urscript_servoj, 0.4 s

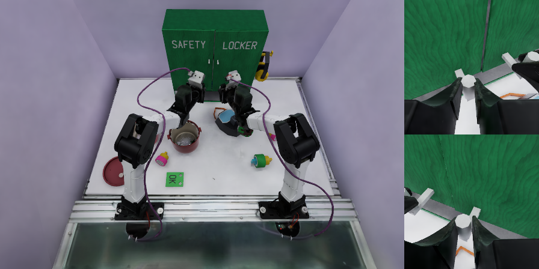R joints 25 115 71 41 2 -1, 539 -58 162, 92 39 -9, 39 -92 0, 17. L joints -27 117 74 39 0 1, 539 32 169, 89 -45 -8, -45 -89 0, 17. Camera -107 37 850, 49 0 -87, -1 -100 0
servoj([0.4351, 2.0142, 1.2355, 0.7083, 0.0403, -0.0105]) # right
rq_move(202) # right
servoj([-0.4720, 2.0473, 1.2967, 0.6883, -0.0013, 0.0101]) # left
rq_move(201) # left

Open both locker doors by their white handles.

servoj([0.4320, 1.9023, 1.0699, 0.7612, 0.0195, -0.0110]) # right
rq_move(210) # right
servoj([-0.4582, 1.9295, 1.1189, 0.7412, 0.0248, 0.0096]) # left
rq_move(208) # left
